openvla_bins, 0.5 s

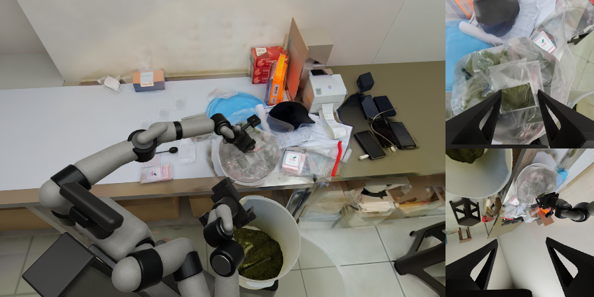R 56 140 826, 44 -19 88, -58 -80 12, 89. L 108 -25 1191, 49 24 84, 55 66 -51, 65. Camera 1140, 0 -58 -81

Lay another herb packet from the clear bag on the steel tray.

128 128 128 128 128 128 253 129 131 132 129 128 128 185
